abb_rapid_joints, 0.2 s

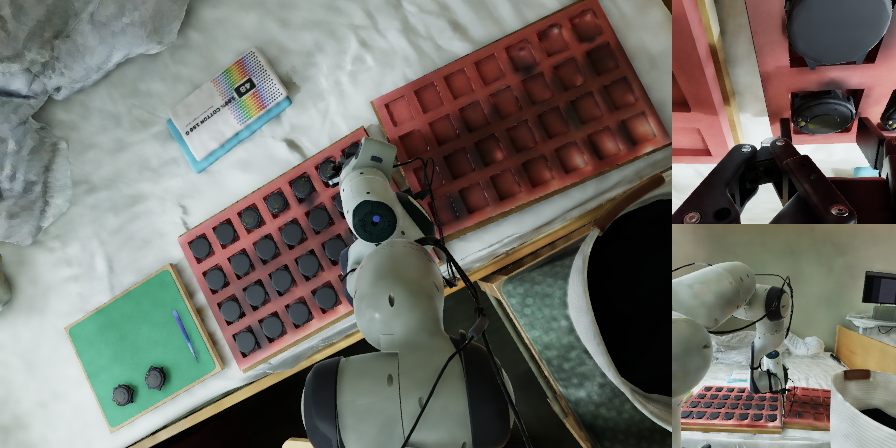R joints 6 62 1 -98 -36 197 19, 181 -702 54, 24 -49 -83, 90 44 0, 53. Camera -6 -457 1137, 20 -8 -98, -98 -2 -20
MoveAbsJ [6.1,62.4,1.0,-98.0,-35.6,196.6,18.6], vmax, fine, tool0;
g_MoveTo 53.0;

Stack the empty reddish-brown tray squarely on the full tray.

MoveAbsJ [5.9,61.9,1.3,-98.2,-35.8,195.8,18.4], vmax, fine, tool0;
g_MoveTo 52.9;
